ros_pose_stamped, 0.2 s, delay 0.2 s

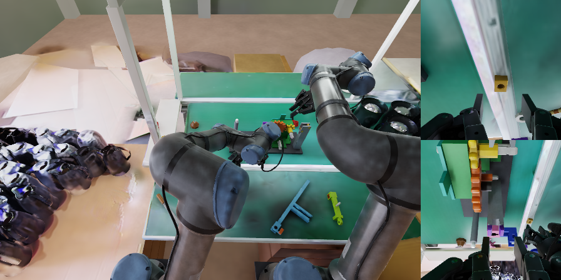R 647 -356 264, 0 58 -81, -100 -1 0, 29. L 502 -72 53, 9 48 -87, -98 19 0, 44. Camera -85 -1 914, 65 2 -76, 3 -100 -1
right_pose: {position: {x: 0.6474, y: -0.3560, z: 0.2643}, orientation: {x: -0.677, y: 0.670, z: 0.216, w: 0.216}}
right_gripper: {position: 0.0286}
left_pose: {position: {x: 0.5020, y: -0.0716, z: 0.0526}, orientation: {x: -0.615, y: 0.747, z: 0.160, w: 0.195}}
left_gripper: {position: 0.0441}

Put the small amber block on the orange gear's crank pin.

right_pose: {position: {x: 0.6473, y: -0.3560, z: 0.2644}, orientation: {x: -0.677, y: 0.670, z: 0.217, w: 0.216}}
left_pose: {position: {x: 0.5039, y: -0.0590, z: 0.0284}, orientation: {x: -0.612, y: 0.752, z: 0.153, w: 0.188}}
left_gripper: {position: 0.0436}
